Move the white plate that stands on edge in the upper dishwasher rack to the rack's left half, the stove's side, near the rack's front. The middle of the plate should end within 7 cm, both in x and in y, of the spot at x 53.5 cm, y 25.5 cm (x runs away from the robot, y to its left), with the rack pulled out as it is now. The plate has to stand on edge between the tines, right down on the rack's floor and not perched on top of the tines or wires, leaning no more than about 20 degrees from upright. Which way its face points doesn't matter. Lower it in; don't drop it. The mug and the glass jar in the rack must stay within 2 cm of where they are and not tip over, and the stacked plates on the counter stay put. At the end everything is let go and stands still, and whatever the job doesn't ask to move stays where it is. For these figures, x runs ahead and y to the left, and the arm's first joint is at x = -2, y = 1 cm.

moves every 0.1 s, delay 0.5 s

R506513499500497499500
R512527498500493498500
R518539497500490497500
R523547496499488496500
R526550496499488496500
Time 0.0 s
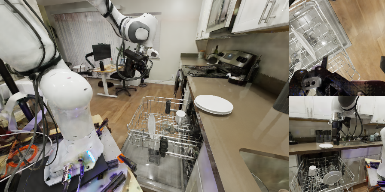C527 R489554419477596514432474568083e430447326

R522538497500490496500
R522537498500490496500
R523537497500489496500
R524541496500488495500
R521534497500490496500
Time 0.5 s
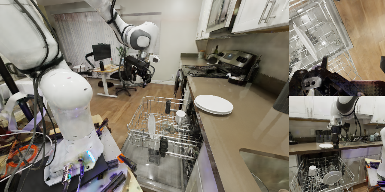C527 R492564418478597512426475562083e434447330

R522537497500490496500
R523538497500489496500
R526542497500488495500
R523534497500490496500
R524536498499489496500
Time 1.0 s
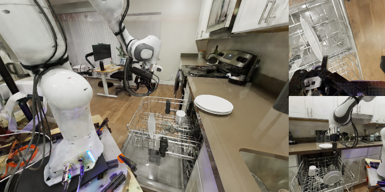C527 R498578417480598509418478553083e443448339

R525535499500489496500
R527534500500489496500
R526532500500491496500
R522524501500493497500
R520519502500494497500
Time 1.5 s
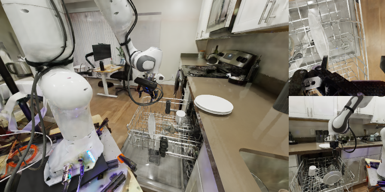C527 R503592416482598507412481543083e451450348

R519515502500494497500
R518513502500495497500
R517512501501495498500
R516511501501496498500
R516510501501496498500
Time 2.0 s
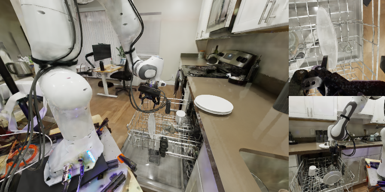C527 R508603414484599504407484534083e458454356

R515509502501496498500
R514509503501496498500
R513507503501497498500
R511504503501498498500
R510502503
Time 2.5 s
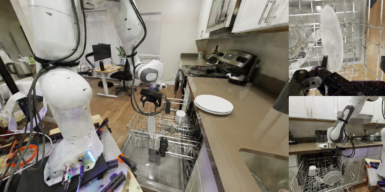C527 R510608414485599503406485530083e461456359

R510500502
R510500503
R510500503
R508500502
R505501501
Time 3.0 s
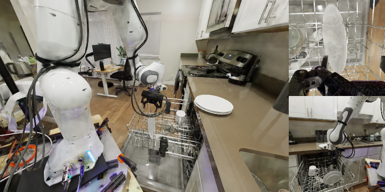C527 R511611414486599503405486528083e464458361

R502501500
hold
hold
hold
hold
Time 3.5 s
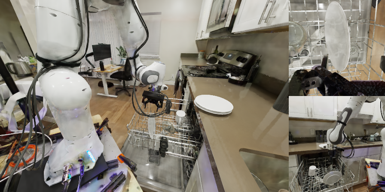C527 R513611415487599504405487527083e464458361

R498507501500500500492
R497514501500500500492
R495528500500500500479
R493539500500500501485
R493541500500500501474
R494538501500501501484
R497528503501501501480
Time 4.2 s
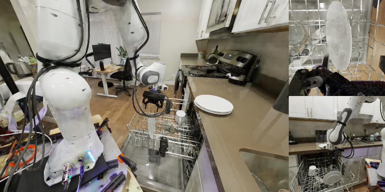C527 R514611415488599504404487526078e465459362

R499519504501502501487
R500510504501502501460
R501504503501502501460
R500501502501501501463
R500499502501501501473
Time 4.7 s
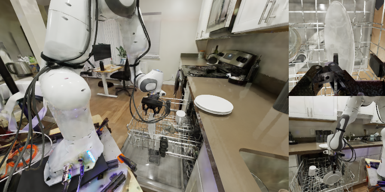C527 R511624414488599502404488525048e470464368

R499499501501501501482
R499499501501502501492
R499499501501501501493
R499499501501501500492
R499499501500500500493
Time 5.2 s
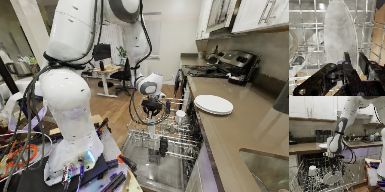C527 R512627415488599502404487525013e473467370

R499499501
R499500501
R499500501
R499499500
R499495501
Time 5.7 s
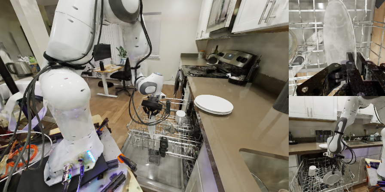C527 R511627415487599503404487526007e473467370

R498491501
R497475501
R495460502
R493439501
R490423499
R488415494
R486413490
R485428486498502499493
R486444485498503499493
R488466484497503500493
R491481484497502500493
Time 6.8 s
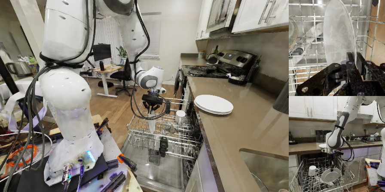C527 R511615419486599505404486524007e467461365

R493490486497502500493
R495494487497502500493
R496493489497502499493
R497492490497502499493
R497492492
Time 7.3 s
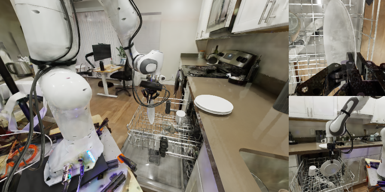C527 R509595420487599506404486524007e455452353

R497492494
R498495496
R499498498
hold
hold
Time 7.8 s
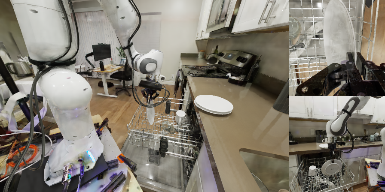C527 R508594417487599504404486525007e454452352

R501502501
R501502501
R501502502
R501502502
R501502502
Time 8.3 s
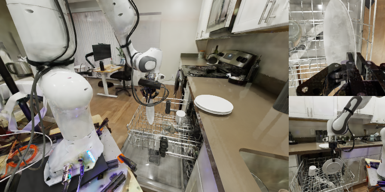C527 R507592416487599503404487526007e452451350

R501502501
R501502501
R501501509500499501493
R500501516
R499500531501499503493
R498500544501499505493
R497500549501499506493
R496501554502499506493
R496501556502499507493
R495501557502500507493
R497501544502500506493
R498502545502500506493
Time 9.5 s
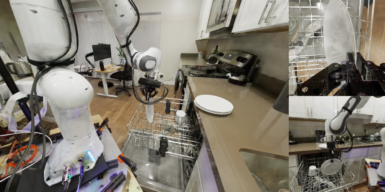C527 R506592422486599503404486524007e453452352

R498502547502500507493
R498502553502500507493
R501505558502501507493
R503509560501501506493
R504511553501501505493
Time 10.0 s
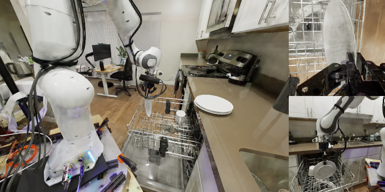C527 R505591437482598504404482522007e457455360

R506520547501501504493
R507527541501501504493
R506535530501501504493
R506539522501501503493
R505542516501501503493
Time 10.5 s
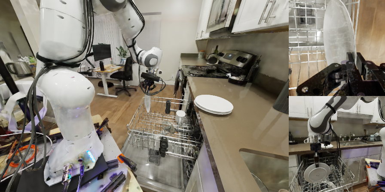C527 R505591452478598504405478521007e462460368

R505543514502501502493
R506543513503501502493
R506540512504501501493
R505533512504500501493
R505527512504500501493
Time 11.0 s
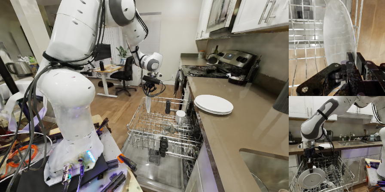C527 R507602462476597503405476521007e468470378

R505522512505500502493
R505519512505500502493
R504517511505499502493
R504515510505499502493
R504512510505500502493
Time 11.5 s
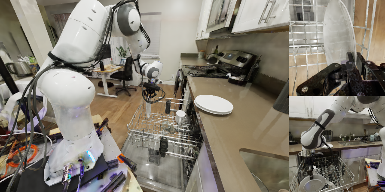C527 R508616463476597502406476523007e472477384

R504511510505500502493
R504511509505500502493
R504512509505500501493
R503510509505500501493
R503508509505500502493
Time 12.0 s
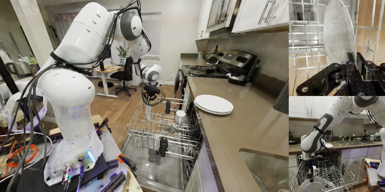C527 R509622463476597501405476523007e473481386

R503507508505500502493
R503507507504500502493
R502507507504500502493
R502506507504499502493
R502506506504500502493
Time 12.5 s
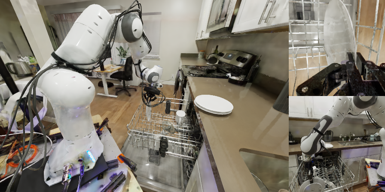C527 R509624464476597502406476523007e474483387

R501504504
R500502502
hold
R498502500
R498502500
R498501500
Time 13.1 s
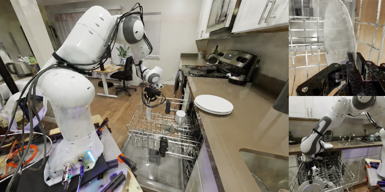C527 R510625465475597505406474522007e475484387

hold
hold
hold
hold
hold
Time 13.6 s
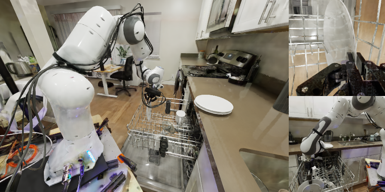C527 R510625466474596506406474522007e476485387

hold
R498501499499500500514
R497501499499500500513
R496501500499500500534
R496499500500500499525
R497493500500500499540
R498488500500500499536
R500475499500500499540
R501463498500500499539
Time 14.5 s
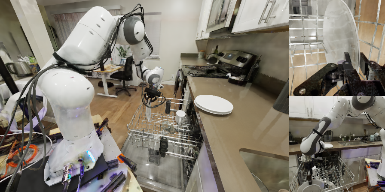C527 R509626466474596506406473521019e476485387

R504447496499501499530
R503436493498501500522
R502436488497501501512
R503441485497501501500
R501459483496501500500
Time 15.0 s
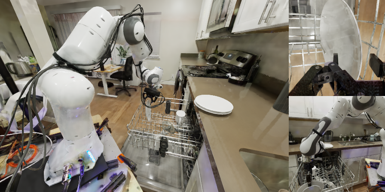C527 R508625467474596506406474521057e475484387

R500475482496502500500
R498487482496502500500
R498492483495502501500
R499492484496501500500
R500490486496501500500
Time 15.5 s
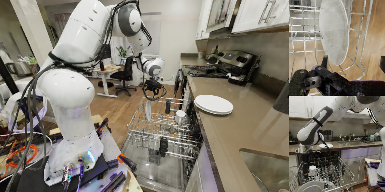C527 R510609470475596509406474519083e472477383

R500490487497501500500
R500491490
R500494494
R500498497
hold
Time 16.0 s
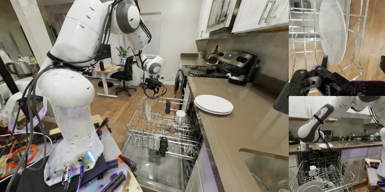C527 R510605468474596508406473520083e471475381

R500503501
R500503502
R501502502
R501502503
R501502503
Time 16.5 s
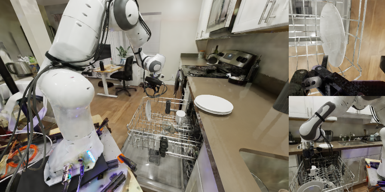C527 R510602465475597506406474521083e470472379

R501502503
R501502503
R501502503
R501502503
R501502503
R501502503
R501501503
R501501503
R501500503
R501500503
R501500502
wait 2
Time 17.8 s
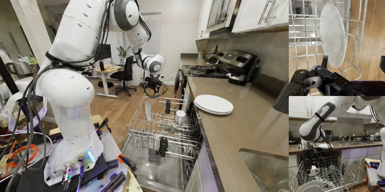C527 R510603465474597506406474521083e470473380

done
